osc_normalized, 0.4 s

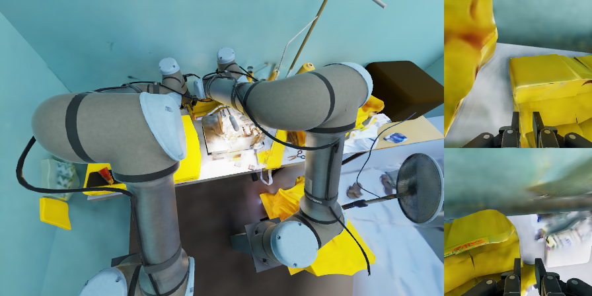R 755 -256 62, 19 -22 -96, -8 -98 21, 20. L 724 -26 45, 18 -23 -96, 5 -97 24, 19. Camera 69 4 740, 46 -19 -86, -22 -97 10

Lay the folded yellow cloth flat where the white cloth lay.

[0.002, 0.000, -0.002, 0.000, 0.000, 0.000, 0.40, -0.003, -0.002, 0.001, 0.002, 0.009, 0.005, 0.35]
